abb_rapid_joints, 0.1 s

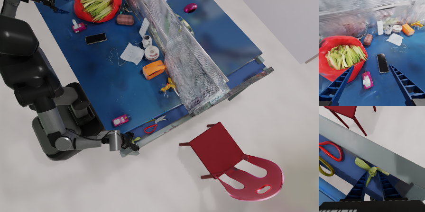R joints 13 -55 -20 -77 119 -66 127, 221 -588 18, 22 -5 -98, -88 -44 -18, 32. L joints 16 53 54 -121 -87 -78 -67, 342 414 342, 74 -30 -60, -38 -92 -1, 101. Camera 333 -798 1320, 15 24 -96, 84 -54 0
T_ROB_R: MoveAbsJ [12.7,-54.7,-19.9,-77.2,118.6,-65.8,127.1], vmax, fine, tool0;
T_ROB_R: g_MoveTo 32.0;
T_ROB_L: MoveAbsJ [16.2,52.6,53.7,-121.3,-86.7,-77.7,-66.6], vmax, fine, tool0;
T_ROB_L: g_MoveTo 101.0;

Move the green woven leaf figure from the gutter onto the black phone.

T_ROB_R: MoveAbsJ [12.1,-54.5,-19.5,-76.4,118.7,-65.4,126.6], vmax, fine, tool0;
T_ROB_R: g_MoveTo 31.2;
